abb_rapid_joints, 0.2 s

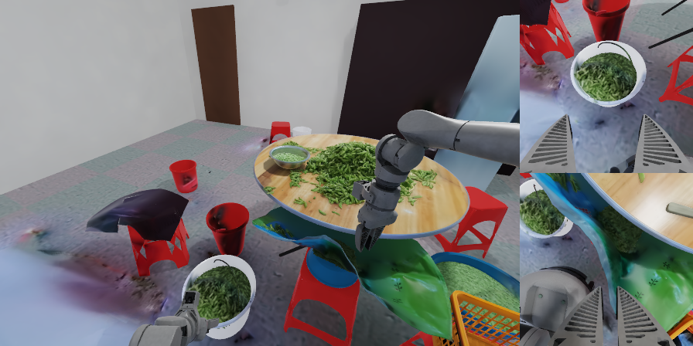R joints 40 -53 -99 -75 131 -79 -38, 513 -310 75, 0 0 -100, 27 -96 0, 23. L joints 67 1 0 -103 1 55 1, 435 249 -223, 50 4 -87, 0 -100 -4, 118. Base. Camera 45 25 624, 87 0 -50, 0 -100 -1
T_ROB_R: MoveAbsJ [40.0,-52.8,-98.6,-75.2,131.0,-79.3,-38.2], vmax, fine, tool0;
T_ROB_R: g_MoveTo 23.5;
T_ROB_L: MoveAbsJ [67.5,1.1,-0.1,-102.9,0.8,55.4,0.6], vmax, fine, tool0;
T_ROB_L: g_MoveTo 118.4;
Set_base [0.0,0.0,0.0];

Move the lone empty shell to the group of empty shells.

T_ROB_R: g_MoveTo 23.3;
Set_base [9.0,-4.7,0.9];
